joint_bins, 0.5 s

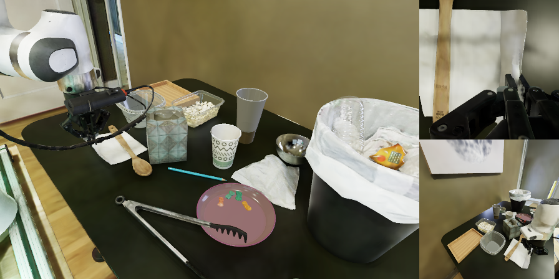R joints 34 18 2 -163 4 181 -63, 274 197 55, -1 0 -100, -100 -8 1, 9. Camera 119 -484 504, 56 61 -57, 76 -65 5

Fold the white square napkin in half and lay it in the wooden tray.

120 106 123 148 123 85 127 0
